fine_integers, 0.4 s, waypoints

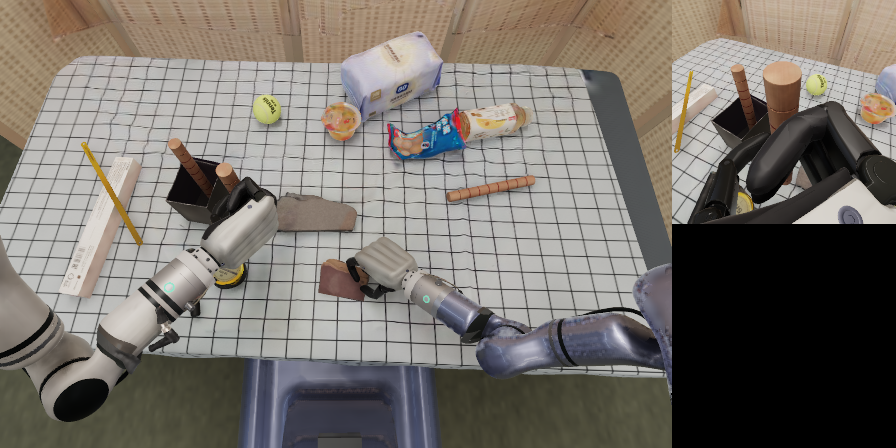R 294 -36 7, -33 51 -80, 83 56 2, 11, tips -5 95 111, -20 108 139, -22 77 84, -37 81 73, -51 82 59. L 389 164 232, 78 32 -54, 38 -93 0, 22, tips -4 93 120, 16 115 145, 16 79 82, 31 83 70, 47 86 60. Camera 142 7 739, 36 1 -93, 1 -100 -1
29422,-3626,678,-11857,-22486,-4211,1052,-549,9539,11130,-1988,10751,13936,-2162,7690,8449,-3724,8149,7310,-5101,8173,5881,38897,16435,23161,-25567,-5019,-13972,2151,-407,9274,11984,1621,11468,14468,1596,7930,8171,3141,8345,7027,4712,8643,5978

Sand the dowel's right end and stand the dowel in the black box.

29210,-3709,452,-11858,-22476,-4096,1049,-550,9537,11134,-1988,10751,13936,-2162,7690,8449,-3724,8149,7310,-5100,8173,5879,41427,20718,24643,-24654,-6715,-13443,0,-404,9266,11996,1621,11501,14480,1596,7931,8171,3140,8345,7025,4711,8643,5977
